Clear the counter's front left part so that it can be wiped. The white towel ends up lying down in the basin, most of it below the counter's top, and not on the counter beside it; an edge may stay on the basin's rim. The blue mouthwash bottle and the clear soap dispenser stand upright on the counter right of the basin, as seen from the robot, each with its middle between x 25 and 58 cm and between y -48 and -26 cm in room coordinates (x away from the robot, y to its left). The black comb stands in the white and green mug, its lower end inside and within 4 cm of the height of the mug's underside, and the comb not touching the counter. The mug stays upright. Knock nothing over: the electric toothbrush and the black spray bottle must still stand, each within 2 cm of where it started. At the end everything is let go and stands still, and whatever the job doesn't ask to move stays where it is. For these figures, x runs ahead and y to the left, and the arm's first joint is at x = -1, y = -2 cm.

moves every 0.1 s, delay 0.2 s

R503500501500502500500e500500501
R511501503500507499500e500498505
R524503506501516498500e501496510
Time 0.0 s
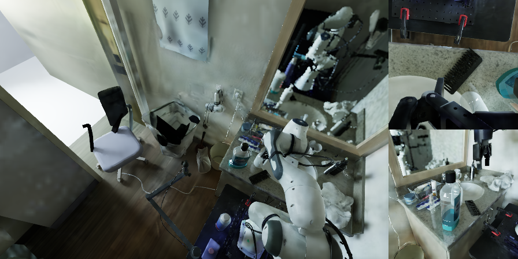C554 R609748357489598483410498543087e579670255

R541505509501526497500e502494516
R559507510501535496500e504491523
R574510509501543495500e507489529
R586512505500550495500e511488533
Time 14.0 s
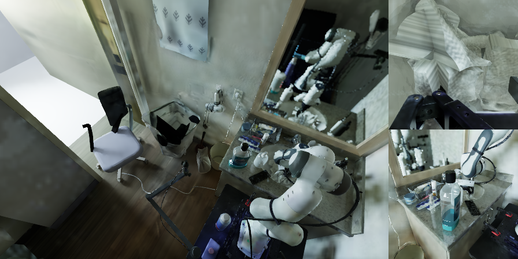C554 R664825382499600500509500600078e622674317

R498501498
R498500498
R499477498500500500510
R500454499500500500510
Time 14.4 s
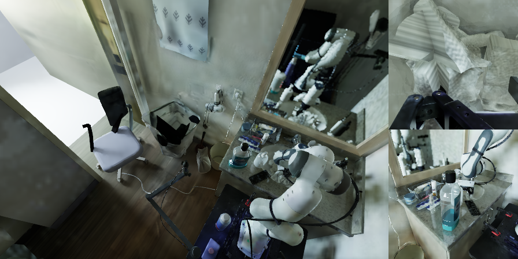C554 R663825382499600500509500600078e621674317

R498431499500500500507
R495416498
R490409499
R486409499
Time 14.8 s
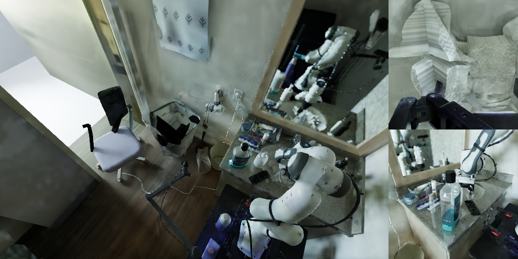C554 R665816382501600500509500600087e617671312

R483412500
R480415501
R477417503500498503500
R474418505500498503500
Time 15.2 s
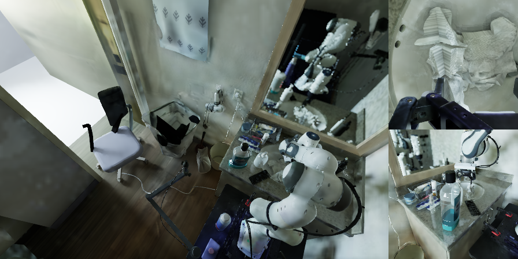C554 R663792383502600500511500599087e605664299

R473419506501498503500
R472420507501499503500
R478442505501499503500
R483464504500499504500
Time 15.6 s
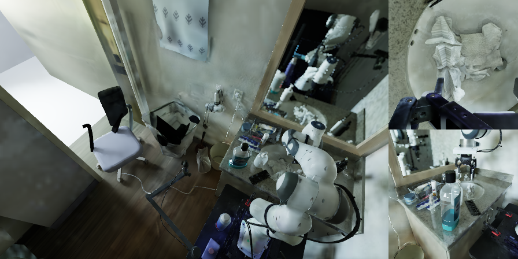C554 R658769384503600500509500600087e596663289

R488484502500499504500
R490494502499500504500
R491496503499500504500
R491496503500500504500
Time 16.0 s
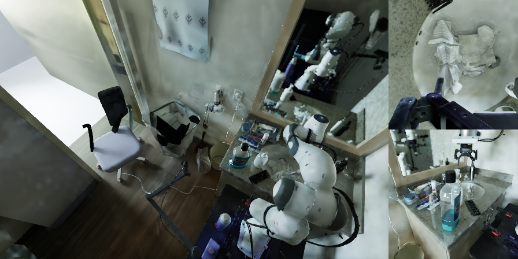C554 R656758384504600500509499600087e592662284

R494496504500499503500
R497496503
R500497502
hold
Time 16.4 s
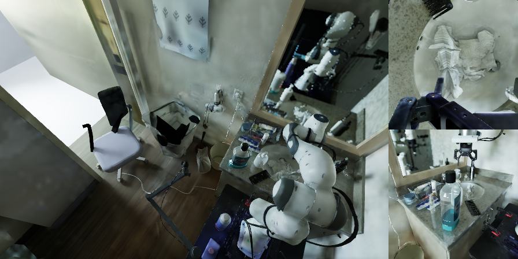C554 R653758384501600500510500600087e592662284

R502501500
R502502500
hold
hold
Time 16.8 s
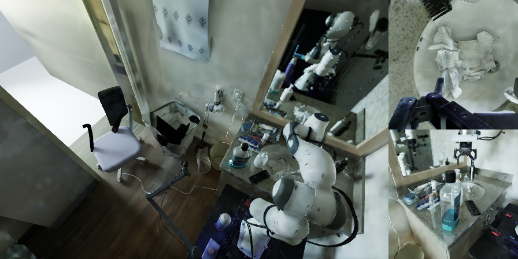C554 R653757385500600500509500600087e592662285

hold
hold
hold
R491495504500496500500e498500498
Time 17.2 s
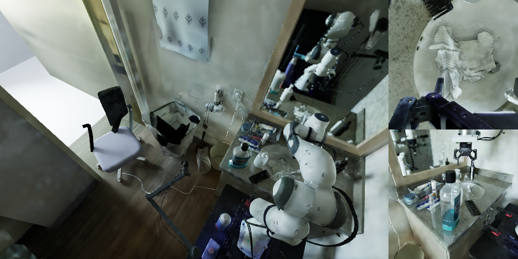C554 R653758385500600500508500600087e593662285

R465484515501484500500e493500494
R427470527501468500500e488501487
R386454532501452500500e482502478
R406460521500462499500e484501479
R390454510501455499500e483503472
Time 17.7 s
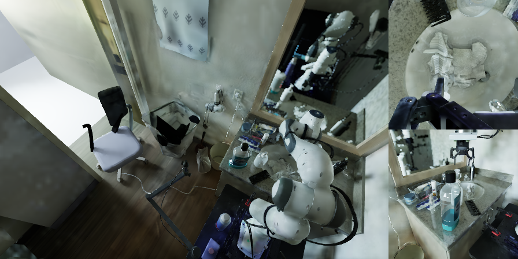C554 R642754391499600500489500599087e591662285

R382452497500448499500e485504468
R371451487500442500500e488505465
R407464485501459499500e492504472
R423469480501465498500e494504474
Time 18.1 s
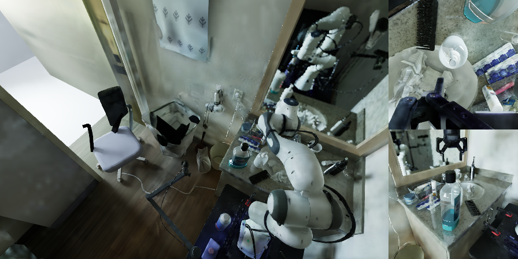C554 R606740396498600500442499581087e587663279

R452480481500474499500e497503480
R473488486500483500500e500502488
R489494492500491500500
R499498495500497500500
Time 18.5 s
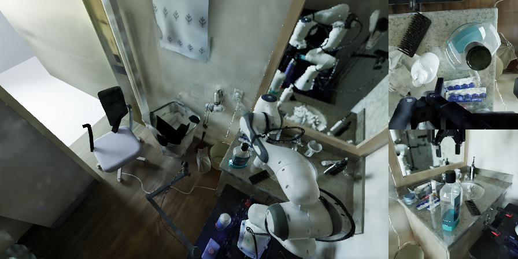C554 R580731392500600500416500554087e584664272

R502499496
R502499497
R502499497
R502499497
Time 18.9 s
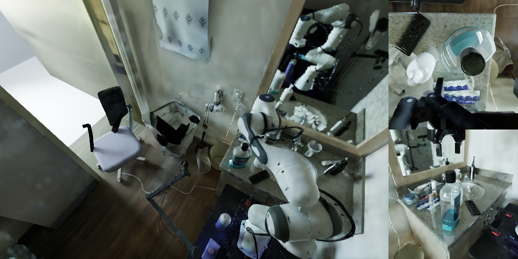C554 R578730391500600500413500550087e584664271

R501499497
R501500498
R500500498
hold
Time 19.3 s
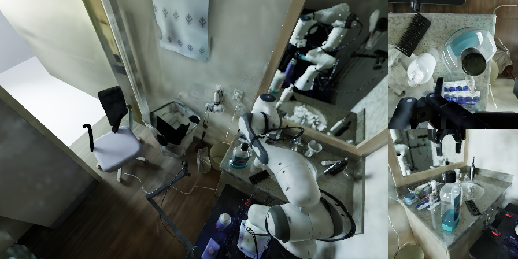C554 R579730391499600500413499550087e585664271

R501501498
R501501499
R502502499
R502502499
R502502499
hold
